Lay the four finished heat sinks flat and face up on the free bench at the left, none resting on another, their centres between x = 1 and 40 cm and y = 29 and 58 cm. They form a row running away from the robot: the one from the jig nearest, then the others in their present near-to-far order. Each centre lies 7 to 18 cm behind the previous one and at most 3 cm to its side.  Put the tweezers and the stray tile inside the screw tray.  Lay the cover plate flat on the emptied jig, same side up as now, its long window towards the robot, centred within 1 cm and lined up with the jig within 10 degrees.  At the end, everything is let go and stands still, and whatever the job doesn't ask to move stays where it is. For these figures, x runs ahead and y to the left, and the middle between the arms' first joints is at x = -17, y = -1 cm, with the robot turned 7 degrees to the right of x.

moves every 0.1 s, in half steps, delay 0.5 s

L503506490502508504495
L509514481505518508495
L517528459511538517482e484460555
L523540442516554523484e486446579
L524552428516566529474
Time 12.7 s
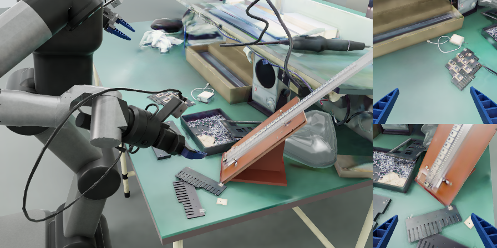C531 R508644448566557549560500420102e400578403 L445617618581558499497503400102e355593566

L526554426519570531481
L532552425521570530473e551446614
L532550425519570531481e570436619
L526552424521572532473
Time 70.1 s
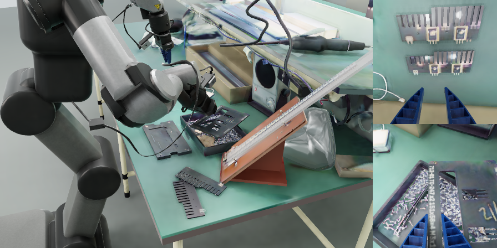C531 R520661523532570564589501454017e482588419 L482654635516598508455500589030e412559618

R447520464496462496490
R421526466498454498490e552452574
R429528470498462498490
R460522479498476498490
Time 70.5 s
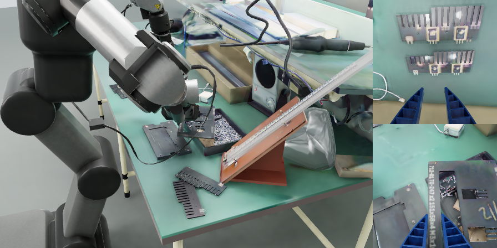C531 R497662516501567574600502497017e490573411 L482654635516598508455500589030e412559618

R483512491498490500490
hold
hold
hold
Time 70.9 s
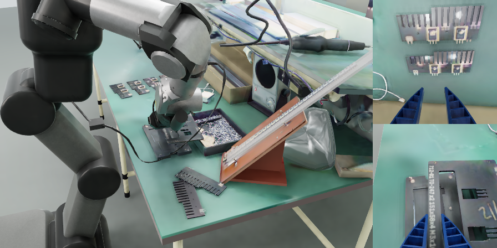C531 R482665510479568571596501528017e502561422 L482654635516598508455500589030e412559618

hold
R480502502502502500490
R460506501
R458526501502504502490
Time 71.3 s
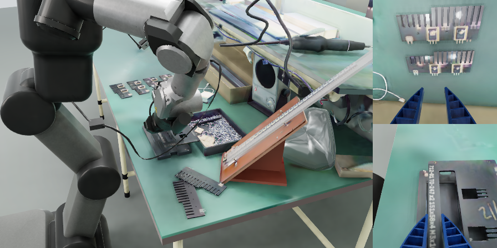C531 R479667508474568568594501535017e503561424 L482654635516598508455500589030e412559618

R474544502e471556488
R488538501
R496522502
R500508502502502500515
R498502500500502500515
R500500500500500500512
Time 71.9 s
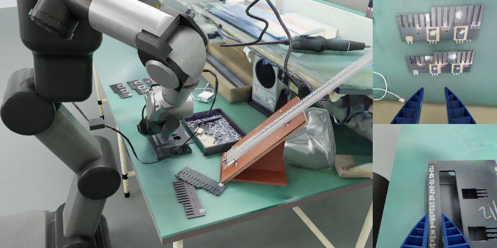C531 R473673508476568569594499534017e499567420 L482654635516598508455500589030e412559618

hold
hold
hold
hold
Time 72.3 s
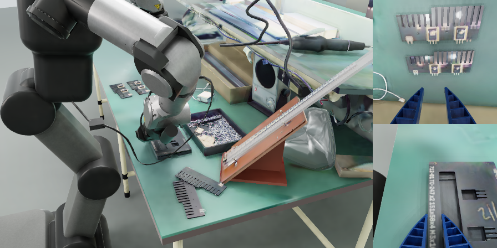C531 R472676508476568570594499533024e497571420 L482654635516598508455500589030e412559618

hold
hold
hold
hold
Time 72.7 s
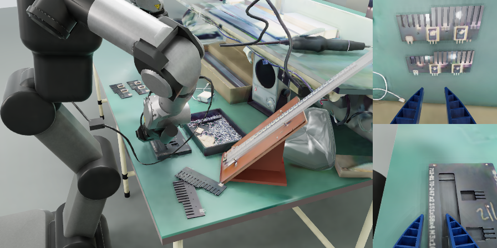C531 R472675508476568570594499533031e497570419 L482654635516598508455500589030e412559618

R505484486
R512468473
R535432463500518500500
R551400460500534500500
R544412470502530500500
R529438486502520500500
R514470495500510500500
R504490500
hold
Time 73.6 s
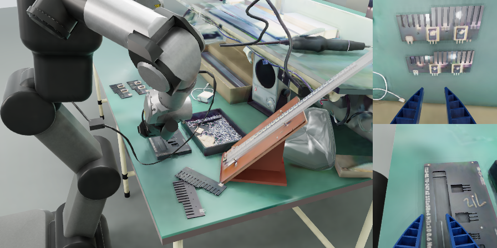C531 R477666502482568571597500525031e496564412 L482654635516598508455500589030e412559618

hold
hold
hold
hold
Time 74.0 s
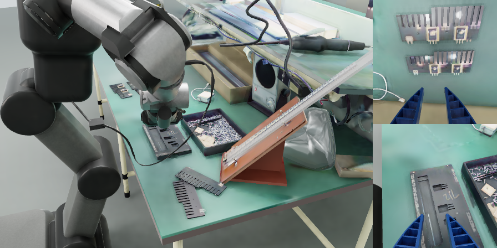C531 R483656499491568573599499513031e489558401 L482654635516598508455500589030e412559618

hold
hold
hold
hold
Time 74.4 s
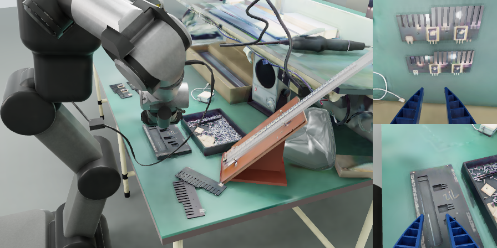C531 R483656499491568573599499513031e489558401 L482654635516598508455500589030e412559618

hold
hold
hold
hold
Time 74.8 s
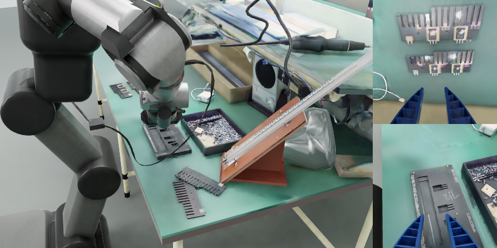C531 R482656499491568573599499513031e489558401 L482654635516598508455500589030e412559618

done
